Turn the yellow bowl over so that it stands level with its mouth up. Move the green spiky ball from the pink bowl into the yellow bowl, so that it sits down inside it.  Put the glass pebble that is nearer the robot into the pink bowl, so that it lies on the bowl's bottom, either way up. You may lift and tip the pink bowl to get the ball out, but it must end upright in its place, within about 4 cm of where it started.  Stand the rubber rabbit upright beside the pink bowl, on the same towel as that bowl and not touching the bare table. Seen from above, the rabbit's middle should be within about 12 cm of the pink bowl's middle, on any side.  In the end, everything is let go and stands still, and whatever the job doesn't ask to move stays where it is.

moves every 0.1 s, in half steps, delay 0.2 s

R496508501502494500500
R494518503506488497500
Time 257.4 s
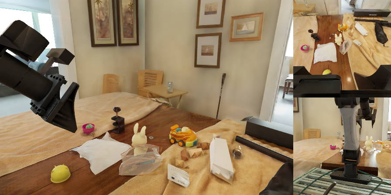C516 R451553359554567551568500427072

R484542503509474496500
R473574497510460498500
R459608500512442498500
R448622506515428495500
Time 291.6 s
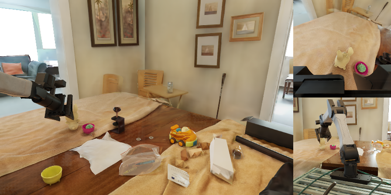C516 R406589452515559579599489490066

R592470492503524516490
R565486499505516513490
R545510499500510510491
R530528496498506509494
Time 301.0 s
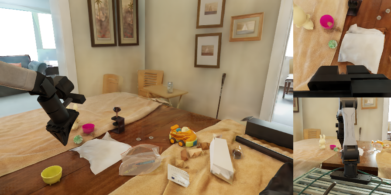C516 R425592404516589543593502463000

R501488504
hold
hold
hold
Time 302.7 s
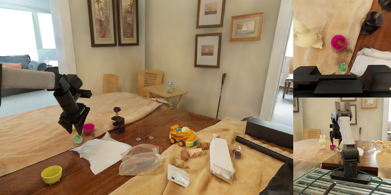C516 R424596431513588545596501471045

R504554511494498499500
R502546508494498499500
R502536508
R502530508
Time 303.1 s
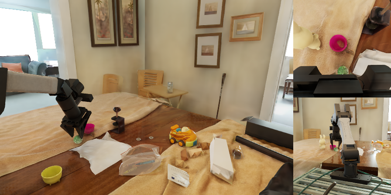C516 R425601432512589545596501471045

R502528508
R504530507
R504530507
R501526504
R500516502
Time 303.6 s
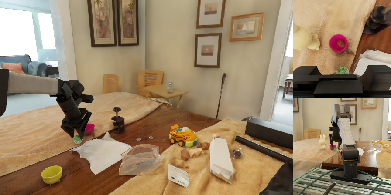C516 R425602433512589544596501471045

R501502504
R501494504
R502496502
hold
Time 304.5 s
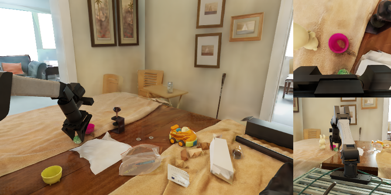C516 R425605433512589544596501472041

R499502496498500502495
R499502496498500502495
R499502496498500500495
R501502496498500500495
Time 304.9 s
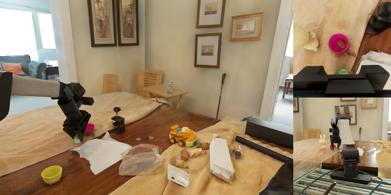C516 R425605434512589544596501472032

R502502498500500500495
R500502498500500500495
R502502498500500500495
R502502498500500500495
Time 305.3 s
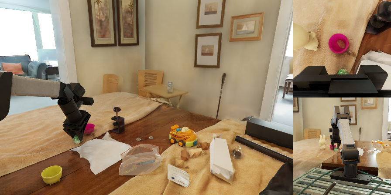C516 R425605433512589544596501472028

R500502498500500500508
hold
hold
hold
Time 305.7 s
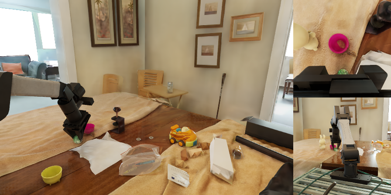C516 R425605433512589544596501472027

hold
hold
hold
hold
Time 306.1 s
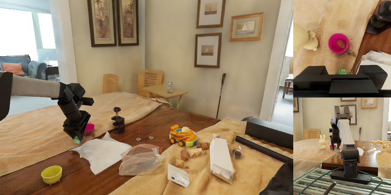C516 R425605433512589544596501472027

R500498498
R500496498
R500496498
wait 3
R500478500502500500500
R502460502506500499500
R503426504514500497500
R504396511521500494500
R505374513527500493500
R506366511529502492500
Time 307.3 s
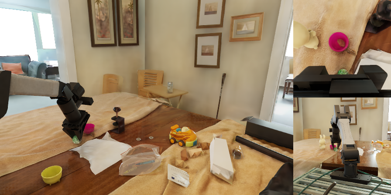C516 R424603432512589544596501472027

R504390489521504494500
R504420471513504495500
R504454436504508499500
R506472415498510502500
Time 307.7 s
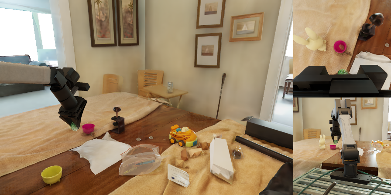C516 R424587431514584552596501472027

R511478388495514505500
R513474377495518505500
R511472378497518505500
R510474384496516503500
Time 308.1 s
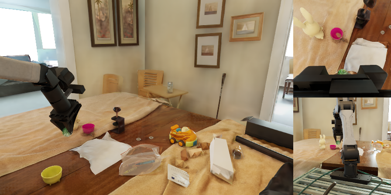C516 R423587413514588545595501469027

R506480395494514503500
R505486403494514503500
R507486421496512503500
R507486431498510502500
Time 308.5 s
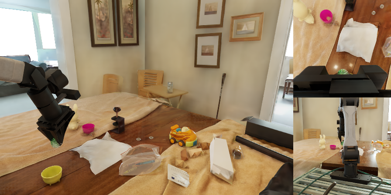C516 R423586391515591538592501462027

R508484449500508500500
R508486458500506500500
R508486478
R508486488
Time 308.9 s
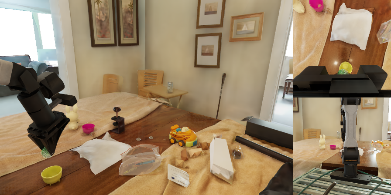C516 R423586378515593532590501456027

R507486496504502497500
R508486498
R508486498
R507486496
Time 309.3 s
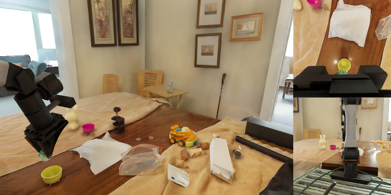C516 R423586375515594531590501456027

R508486498
R509484502
R509486504
R509486504
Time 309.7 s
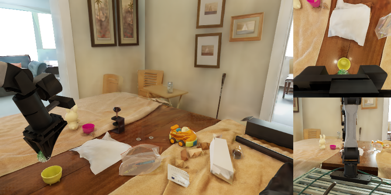C516 R423586374515594531589501455027

R509486504
R509484506
R507486507
R505488507
R505490507
R505490507
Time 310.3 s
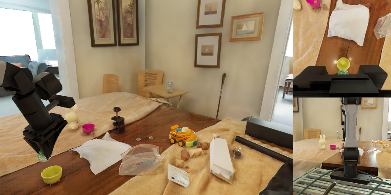C516 R423585374515594531589501455027

R504492507
R504492507
R504492507
R503492506
R501496504
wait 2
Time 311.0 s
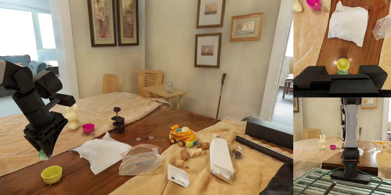C516 R424584374516593532589501455027

hold
R503518504
R505536507
R507560507
R503586495491500506500
R494600481483500509500
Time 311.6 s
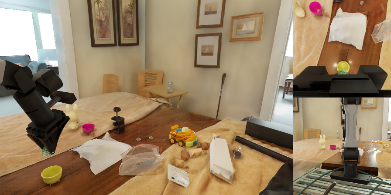C516 R426584378518591538589501455027

R489600476482500510500
R487584474483500509500
R488570478485500509500
R488558478487500509500
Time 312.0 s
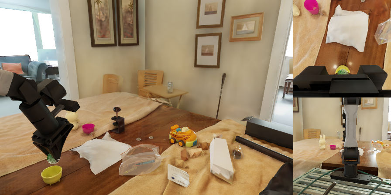C516 R427592379519591538589500455027

R487552476487500509500
R487548476487500507514
R488544478487500507511
R488544478487500509505
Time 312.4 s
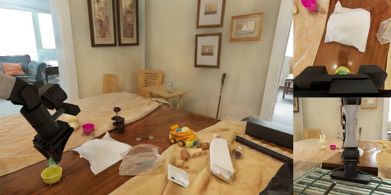C516 R427594379519591537589500455030

R488544478487500509500
R488538480489500506500
R491522487493500504500
R497508496
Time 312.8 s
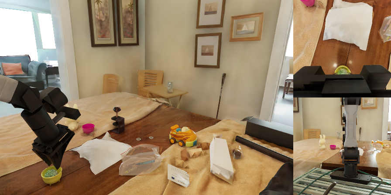C516 R426598377517593534589500454036

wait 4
R501478504507500496500
R502458508513500493500
R507430513522500489500
R510404518531500484500
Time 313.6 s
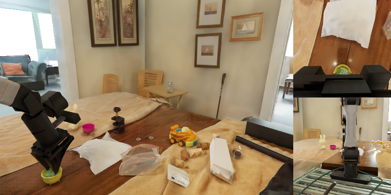C516 R426600376516593532589500454036

R524406530533502483500
R536424538531502484500
R558450558528504484500
R578458576528506484500
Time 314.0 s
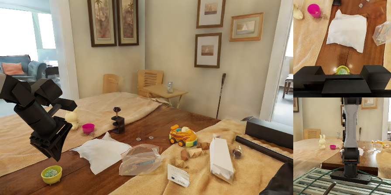C516 R428590379522587544589500454036

R599466599529508482500
R608474605529508482500
R611476607529508482500
R613474606529508482500
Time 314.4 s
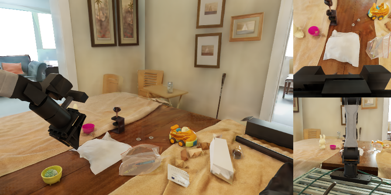C516 R441586392532577555587500450036

R613474608529508482500
R613478610529508482500
R606490603526508485500
R600502594522508488500
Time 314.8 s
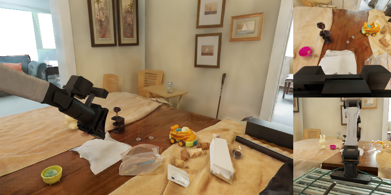C516 R459586410542564565584500446036

R587512581518506490505
R579518572517506491505
R567518560513506493500
R557516554511504496500
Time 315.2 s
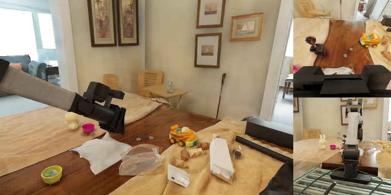C516 R474591425548554570582500443039

R547508544511504496500
R542498537511504496500
R532490526509504496500
R525484522509504496500
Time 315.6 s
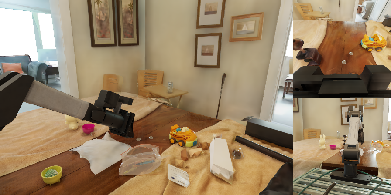C516 R482598432550550570582500442040

R520480517507502496500
R516480511506502499500
R514480509506502499500
R514482507
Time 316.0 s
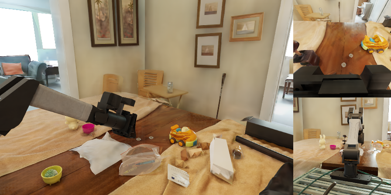C516 R484599434551549571581500442040

R512484508
R512484508
R509488504
R504494501
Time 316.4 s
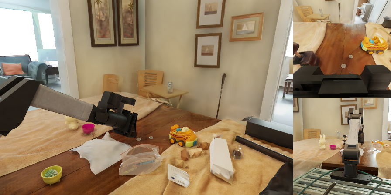C516 R485598435551548572581500442040

hold
hold
hold
R511510516
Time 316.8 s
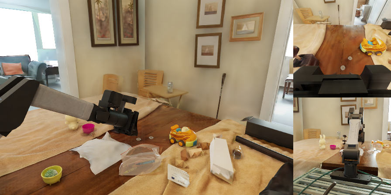C516 R486596435552547572581501441040

R522520530
R530532537
R527542535
R519542523496502501500
R510536510
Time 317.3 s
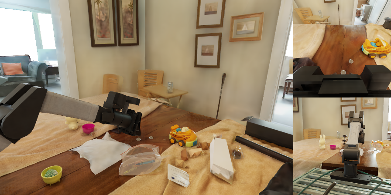C516 R489600441551547572581501441040

R502524502496502501500
R502516500
R502504500
R502506500
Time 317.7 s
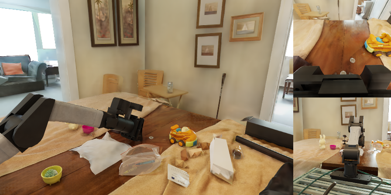C516 R491607442551549571581501441040

R502506500500502500495
R502504500500502500495
R502506498498502500492
R502504498498500498492
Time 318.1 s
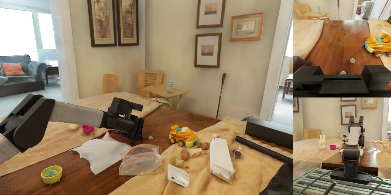C516 R491607442551549571581501441035

R500504498498500498492
R500506498498500500492
R500504498500500500492
R498504500500500500492
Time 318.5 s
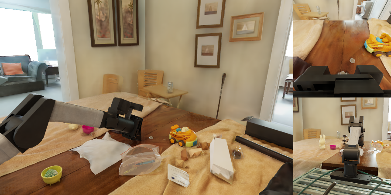C516 R491607442551549571581501441021

R498506498498500500493
R498506498498500500495
R498504498500500500495
R498504500500500500506
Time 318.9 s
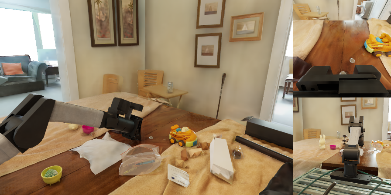C516 R491607442551549571581501441016

R498506498
R498506498
R498506498
R498506498
R498506498
R498504498
R498504498
R498504498
R498504498
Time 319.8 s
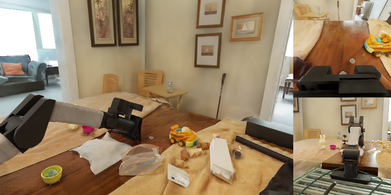C516 R491607443551549571581501441016

R498504498
R498504498
R498504498
R498504498
R498504498
R500484498502500500500
R500464500504500497500
R500426502509500494500
R503388504512500489500
R494360509516498487500
